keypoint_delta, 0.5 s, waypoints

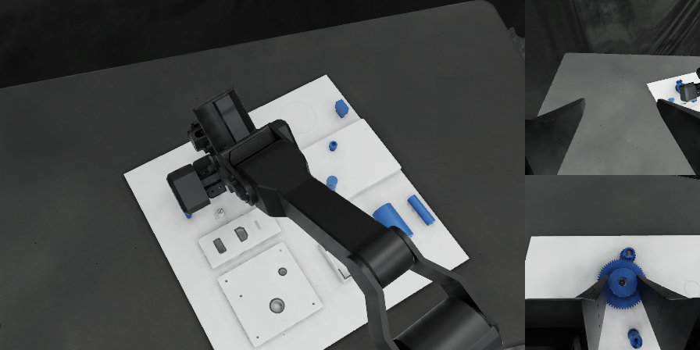R -65 722 374, -28 82 50, 87 0 50, 31. L -327 468 118, -19 63 75, 97 0 25, 86. Camera 759, -1 90 44, 100 1 0

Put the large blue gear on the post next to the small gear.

R500508499504501502497501497 L500500500505500501496500499
